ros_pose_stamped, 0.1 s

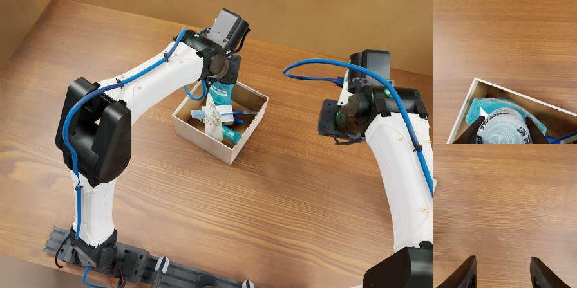R 378 -185 203, 38 1 -93, 4 -100 0, 42. L 489 102 158, 55 4 -83, 6 -100 -1, 32. Camera -17 -22 823, 41 11 -90, 27 -96 1
right_pose: {position: {x: 0.3782, y: -0.1847, z: 0.2028}, orientation: {x: -0.981, y: -0.018, z: -0.193, w: 0.003}}
right_gripper: {position: 0.0416}
left_pose: {position: {x: 0.4890, y: 0.1020, z: 0.1577}, orientation: {x: -0.957, y: -0.026, z: -0.288, w: 0.011}}
left_gripper: {position: 0.0321}

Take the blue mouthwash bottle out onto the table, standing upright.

right_pose: {position: {x: 0.3782, y: -0.1847, z: 0.2029}, orientation: {x: -0.981, y: -0.017, z: -0.193, w: 0.003}}
right_gripper: {position: 0.0421}
left_pose: {position: {x: 0.5018, y: 0.0987, z: 0.2065}, orientation: {x: -0.943, y: -0.030, z: -0.330, w: -0.004}}
left_gripper: {position: 0.0163}
